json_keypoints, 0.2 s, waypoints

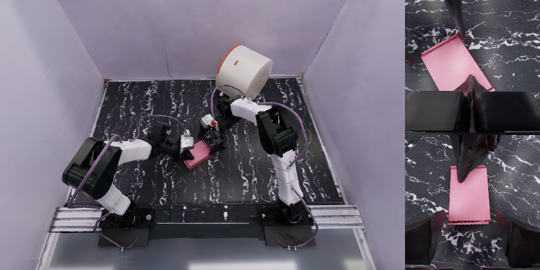R 300 7 57, -48 79 -38, 85 53 2, 92. L 241 64 44, 0 -88 -47, -100 -1 3, 0. Camera -127 16 856, 51 0 -86, -1 -100 0
{"right": {"points": [358.0, -87.4, 102.1, 252.6, -22.1, 55.7, 347.5, 36.9, 57.9]}, "left": {"points": [240.8, 169.8, 100.9, 230.8, 63.8, 44.7, 250.8, 64.1, 44.1]}}

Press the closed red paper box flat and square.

{"right": {"points": [356.4, -88.9, 99.6, 251.0, -23.4, 53.5, 346.3, 35.0, 54.1]}, "left": {"points": [241.5, 167.4, 100.8, 231.9, 61.8, 43.7, 251.8, 62.1, 43.3]}}
